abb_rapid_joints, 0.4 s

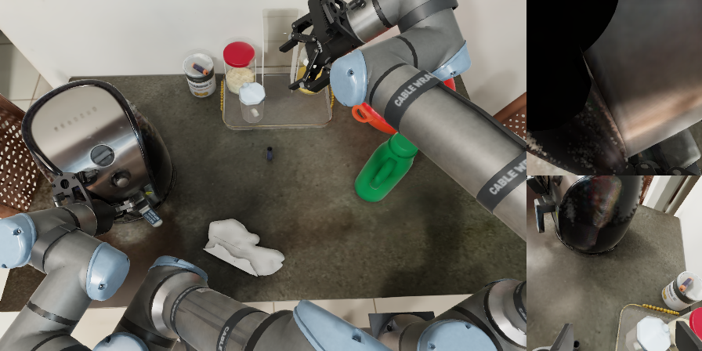R joints -66 -98 -96 -50 127 -73, 556 -18 348, 7 69 -72, 95 17 26, 87. L joints -26 -49 -152 -66 60 45, 331 362 130, 47 -17 -86, 22 -93 30, 0. Camera 59 54 858, 43 -2 -90, -4 -100 1
T_ROB_R: MoveAbsJ [-65.7,-97.7,-96.5,-49.5,127.0,-73.2], vmax, fine, tool0;
T_ROB_R: g_MoveTo 86.9;
T_ROB_L: MoveAbsJ [-26.4,-48.8,-151.6,-65.7,59.9,44.9], vmax, fine, tool0;
T_ROB_L: g_MoveTo 0.0;

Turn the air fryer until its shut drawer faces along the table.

T_ROB_R: g_MoveTo 87.2;
T_ROB_L: MoveAbsJ [-38.8,-49.8,-154.6,-50.3,63.6,21.1], vmax, fine, tool0;
